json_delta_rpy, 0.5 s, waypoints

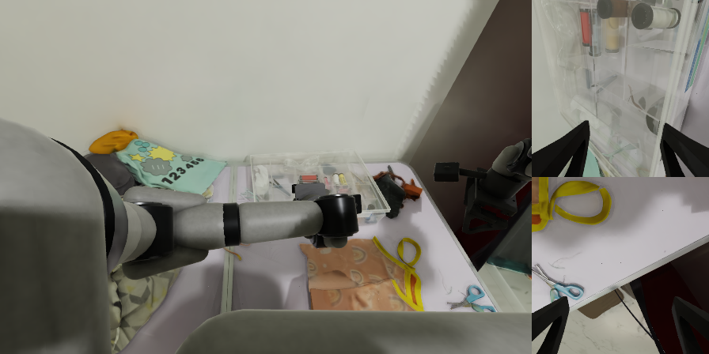R 409 -388 140, 0 1 -100, 87 -49 0, 83. L 470 -31 98, 69 8 -72, -71 -8 -70, 55. Base. Camera 65 61 607, 70 0 -72, 1 -100 1

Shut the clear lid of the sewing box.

{"right": {"position": {"x": 0.1, "y": 0.0, "z": 0.0}, "grip": 0.94}, "left": {"position": {"x": -12.3, "y": -4.5, "z": -3.5}, "rotation": {"roll": -0.3, "pitch": -0.8, "yaw": -0.3}, "grip": 0.62}}
